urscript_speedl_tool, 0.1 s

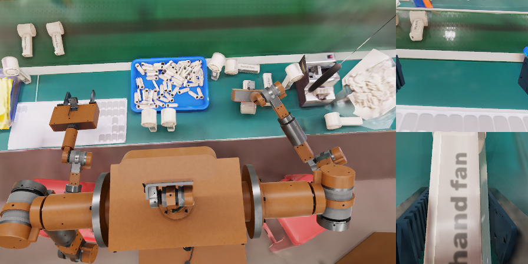R 217 1221 552, 1 88 48, 100 1 -4, 35. L -459 1108 493, -6 35 94, 100 -3 7, 88. Camera 1253, 0 96 29, 100 0 0

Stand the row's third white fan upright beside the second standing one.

speedl(in_tool([0.008, -0.095, -0.179, 0.11, -0.43, 0.66]), a=5) # right
rq_move(185) # right
speedl(in_tool([0.000, 0.000, 0.000, 0.00, 0.00, 0.00]), a=5) # left
rq_move(0) # left
